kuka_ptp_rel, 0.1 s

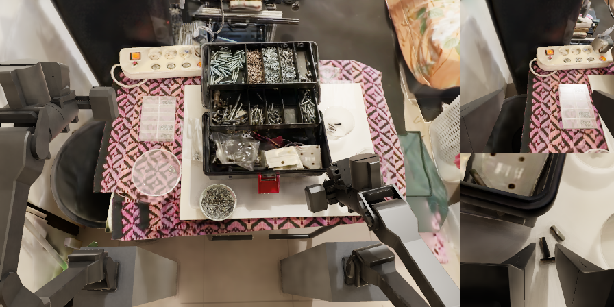R joints 12 48 23 -33 -1 -1, 212 -260 29, 52 14 -84, 24 -97 -1, 18. L joints 0 69 73 -44 1 1, 349 308 257, 77 -1 -64, -2 -100 0, 86. Camera -20 15 848, 36 -2 -93, -2 -100 1

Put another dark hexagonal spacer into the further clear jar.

R: PTP_REL {A1 0.01, A2 0.92, A3 -0.39, A4 1.26, A5 0.02, A6 0.01}
R: GRIP(19.3)
